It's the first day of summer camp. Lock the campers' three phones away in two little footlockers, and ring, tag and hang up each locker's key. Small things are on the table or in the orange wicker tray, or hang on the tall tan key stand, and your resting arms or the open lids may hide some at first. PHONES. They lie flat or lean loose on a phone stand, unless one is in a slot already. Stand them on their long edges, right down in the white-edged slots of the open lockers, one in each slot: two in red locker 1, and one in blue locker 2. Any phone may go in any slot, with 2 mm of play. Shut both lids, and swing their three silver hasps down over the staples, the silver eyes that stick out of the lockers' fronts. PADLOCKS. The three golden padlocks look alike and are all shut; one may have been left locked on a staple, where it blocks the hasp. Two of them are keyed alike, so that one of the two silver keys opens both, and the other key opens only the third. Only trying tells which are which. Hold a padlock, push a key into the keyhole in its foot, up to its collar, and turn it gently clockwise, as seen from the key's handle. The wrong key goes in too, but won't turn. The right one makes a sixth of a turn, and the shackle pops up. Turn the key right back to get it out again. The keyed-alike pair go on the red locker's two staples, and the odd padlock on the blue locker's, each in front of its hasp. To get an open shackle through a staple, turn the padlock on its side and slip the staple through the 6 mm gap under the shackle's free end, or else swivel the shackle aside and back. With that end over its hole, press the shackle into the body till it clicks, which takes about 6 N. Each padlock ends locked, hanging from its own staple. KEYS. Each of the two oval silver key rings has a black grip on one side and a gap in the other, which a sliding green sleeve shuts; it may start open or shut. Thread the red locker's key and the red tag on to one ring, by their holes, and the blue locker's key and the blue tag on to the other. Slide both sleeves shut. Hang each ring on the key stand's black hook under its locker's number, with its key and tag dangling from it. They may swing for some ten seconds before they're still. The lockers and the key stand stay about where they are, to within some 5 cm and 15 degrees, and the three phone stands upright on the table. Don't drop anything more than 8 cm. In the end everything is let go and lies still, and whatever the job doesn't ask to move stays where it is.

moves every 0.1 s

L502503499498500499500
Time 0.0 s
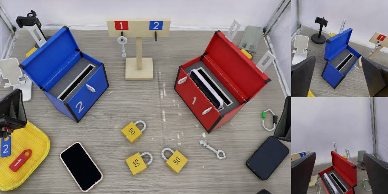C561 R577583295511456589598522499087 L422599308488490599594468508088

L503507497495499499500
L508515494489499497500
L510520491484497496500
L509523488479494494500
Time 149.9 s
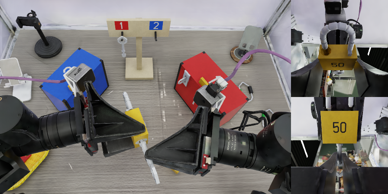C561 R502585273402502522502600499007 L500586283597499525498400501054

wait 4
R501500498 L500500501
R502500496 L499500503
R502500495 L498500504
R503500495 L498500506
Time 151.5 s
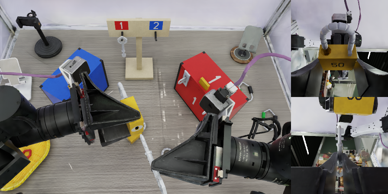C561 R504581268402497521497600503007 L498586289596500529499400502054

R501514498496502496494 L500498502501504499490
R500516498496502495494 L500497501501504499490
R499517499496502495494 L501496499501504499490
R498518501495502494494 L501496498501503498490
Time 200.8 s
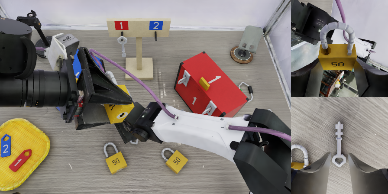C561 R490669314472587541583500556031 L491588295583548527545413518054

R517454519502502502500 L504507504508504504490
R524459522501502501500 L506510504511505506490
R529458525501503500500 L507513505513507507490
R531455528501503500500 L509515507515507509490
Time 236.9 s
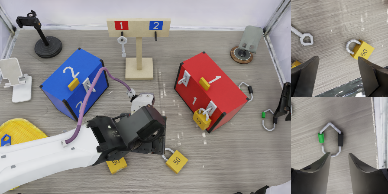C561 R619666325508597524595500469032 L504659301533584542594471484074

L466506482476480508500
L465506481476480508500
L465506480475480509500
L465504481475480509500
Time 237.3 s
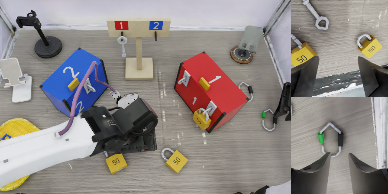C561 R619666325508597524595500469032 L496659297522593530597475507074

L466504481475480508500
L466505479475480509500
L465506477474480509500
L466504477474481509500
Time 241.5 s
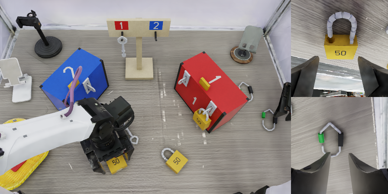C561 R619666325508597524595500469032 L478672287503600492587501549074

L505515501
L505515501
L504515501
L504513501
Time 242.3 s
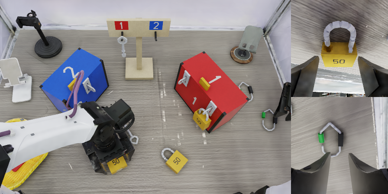C561 R619666325508597524595500469032 L479675287504600492587500549074

L502506499
L502505500
L502503500
hold
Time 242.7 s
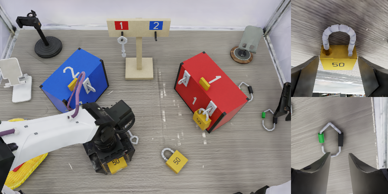C561 R619666325508597524595500469032 L479677287504600493587500549074

hold
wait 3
L499500499
L499501499
L499501499500500500460
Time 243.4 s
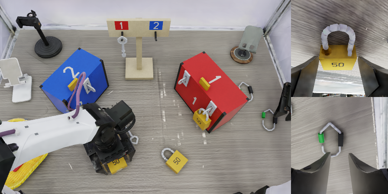C561 R619666325508597524595500469032 L479677287504600493587500549069

L499501500500500500460
L500500501500500500460
L500500501500500500460
L500500501500500500460
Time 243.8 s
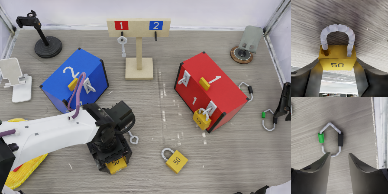C561 R619666325508597524595500469032 L479677287504600492587500549054

L500500501500500500460
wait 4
L500494500
L500489500
L500478502501502500490
L501467504502503501490
L504463510506507502490
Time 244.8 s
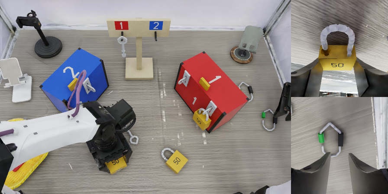C561 R619666325508597524595500469032 L480674287503600492587501549054

L506464513510512503490
L505471515513518505490
L504477516515521507490
L503481519516523509490
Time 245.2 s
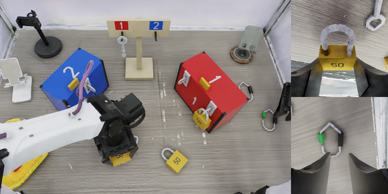C561 R619666325508597524595500469032 L483668291500600502593499536054

L503484521517524510490
L503487523517524511490
L503488524518525511490
L504487525518524511490
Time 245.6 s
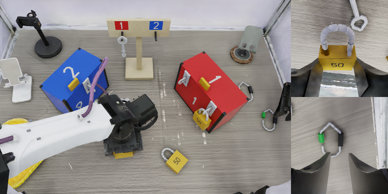C561 R619666325508597524595500469032 L485666296494599516599504514054

L505486527519525511490
L506485528519525511490
L508484530520525510490
L510484532521525509490
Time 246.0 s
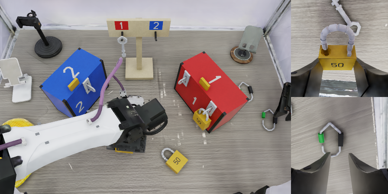C561 R619666325508597524595500469032 L486665300489595530599514492054

L512483534522524508490
L514482535523524508490
L515481535523524508490
L515481535523525508490
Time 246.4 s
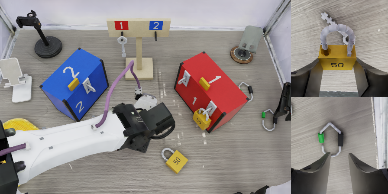C561 R619666325508597524595500469032 L489663306492589545593523472054

L514481535523525508490
L513482534523524508490
L512482533523524508490
L514479533524524507490
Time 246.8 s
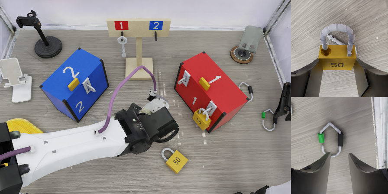C561 R619666325508597524595500469032 L491664312497581558581536454054

L516475533525524506490
L518471534526524505490
L520466534526524504490
L522462535527524502490
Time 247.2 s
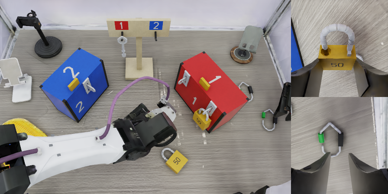C561 R619666325508597524595500469032 L493665318505574567564550441054

L522459535527523501490
L522458535527523501490
L522457535527523501490
L523456534527523500490
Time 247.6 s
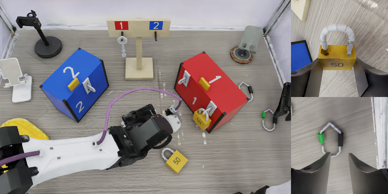C561 R619666325508597524595500469032 L496664323517564575543563436054

L523455534526523499490
L524454535526523498490
L525453534526524497490
L525454533525525498490
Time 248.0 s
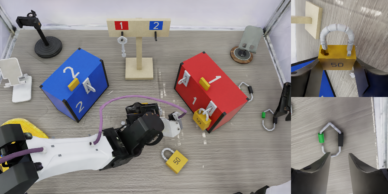C561 R619666325508597524595500469032 L499662329531555577523575438054

L525456531525525498490
L525457530525525499490
L525459529525525499490
L524462527525526500490
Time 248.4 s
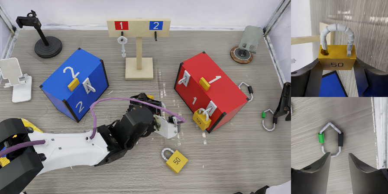C561 R619666325508597524595500469032 L503659336546547575505583445054

L523463526525526500490
L523461525525527500490
L524459524526527500490
L525458523526527499490
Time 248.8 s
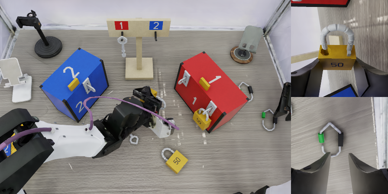C561 R619666325508597524595500469032 L506658342559542568487589456054

L525457523526528499490
L529457522525525498490
L533454522524523497490
L531451518522517494490
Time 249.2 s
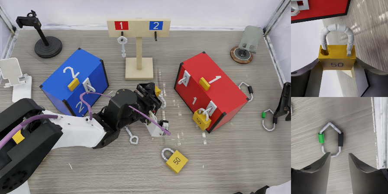C561 R619666325508597524595500469032 L510659346570541558473591469054

L530452514519512492490
L526456512516508491490
L524459513514505491490
L524460513513504491490
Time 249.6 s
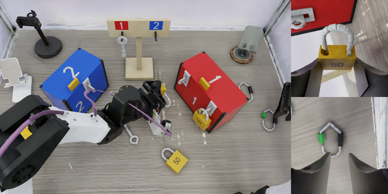C561 R619666325508597524595500469032 L514659348574539555470592475054

L522459512513504490490
L521460511512503490490
L522461510512503490490
L522460509512503490490
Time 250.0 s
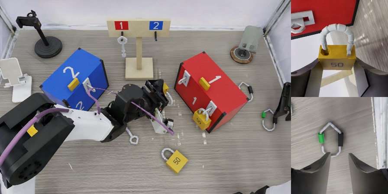C561 R619666325508597524595500469032 L516660349574538555470592476054

L520459508512502490490
L517458508512502490490
L514457508511501490490
L513457509512501490490
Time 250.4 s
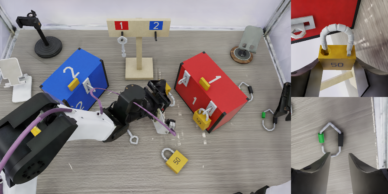C561 R619666325508597524595500469032 L518660349575538554470592476054

L513458509511501490490
L512458509511501491490
L511460508511501491490
L508467506509501492490
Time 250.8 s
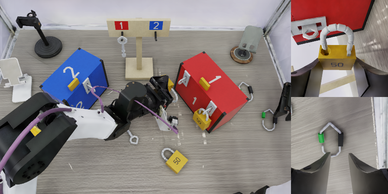C561 R619666325508597524595500469032 L520654351576532556474595481054

L505476503507501494490
L502483501504500496490
L502488501503500497490
L501491500
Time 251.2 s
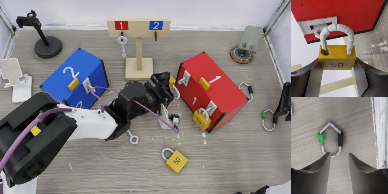C561 R619666325508597524595500469032 L521651351578527557477596485054

L500493500
L500495500
L499496500
L499497500
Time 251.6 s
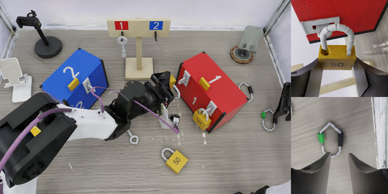C561 R619666325508597524595500469032 L521650352578526557478597486054

L499497500
hold
hold
L499503500
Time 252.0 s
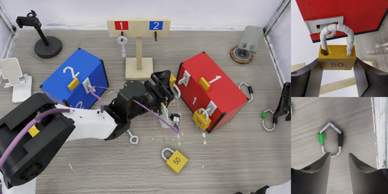C561 R619666325508597524595500469032 L521649352578525557479597487054

L500503500
L499503500
L499503500
L499503500
L500503500
L502504501
L505504502
L506504503
L508506504
L508511503498499502490
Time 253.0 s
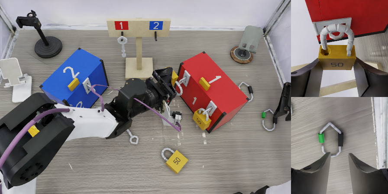C561 R619666325508597524595500469032 L523645353579522557481597489054

L507516502497499502490
L504520502496498503490
L501524501496498504490
L499526502495498504490
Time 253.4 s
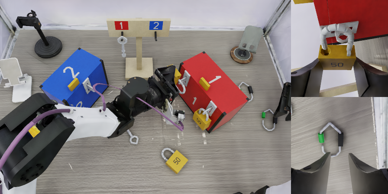C561 R619666325508597524595500469032 L525643353579521557482598490054

L499526501495499504490
L500526501495499504490
L499523501496499504490
L499515500497499502490
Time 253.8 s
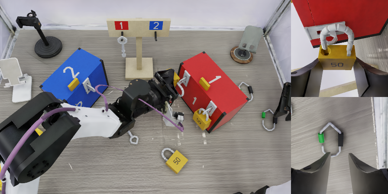C561 R619666325508597524595500469032 L524650353578526558478597486054

L500504500
L501497500
L501496500
L501496500
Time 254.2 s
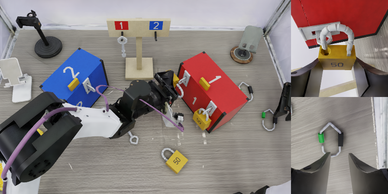C561 R619666325508597524595500469032 L524651353577527558478596485054

L501496500
L501496500
L501496500
L501496500
L500496501
L500496501
L500496501
L500497501
L500497500
L500498500
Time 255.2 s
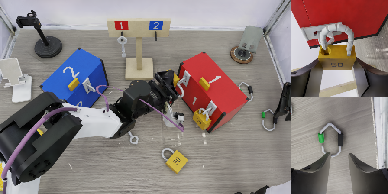C561 R619666325508597524595500469032 L524650353577526558478597486054

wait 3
L501500498
L503500496
L503500496
L503501496
L501501498
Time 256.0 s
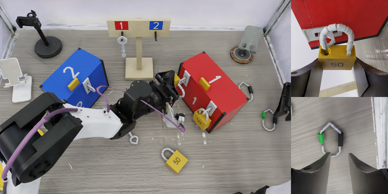C561 R619666325508597524595500469032 L525650352578525558479597486054

L501501498
L501501498
L501501498
L501501498
L501501498
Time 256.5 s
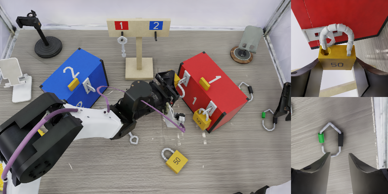C561 R619666325508597524595500469032 L525650352577525558479597486054

L501501498
hold
L501501498
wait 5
L502501500
L504501501
L506502502
L508502503
L510503504
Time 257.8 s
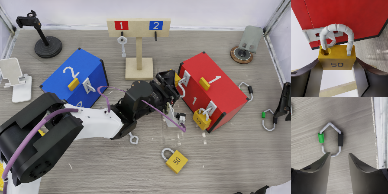C561 R619666325508597524595500469032 L525649353577525559479597486054

L511504505
L510506504
L509508504
L507508502
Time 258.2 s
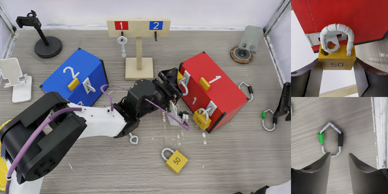C561 R619666325508597524595500469032 L527649354577524559480597487054

L506509501498501502490
L504508501498501502490
L504509500498501502490
L504509500498501502490
L504509500497501502490
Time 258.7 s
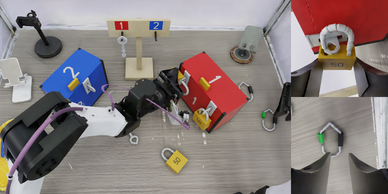C561 R619666325508597524595500469032 L528649354577523559480597487054

L503509500497501502490
L502508499497501502490
L501507498
L500507498
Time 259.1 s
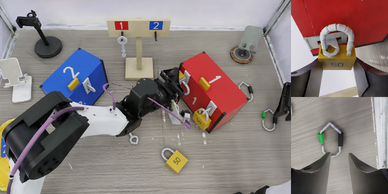C561 R619666325508597524595500469032 L529649355577524559480597486054

L500506498
L500505498
L500505498
L500505498
L500504498
L500504498
L500504498
L500504498
L500503499
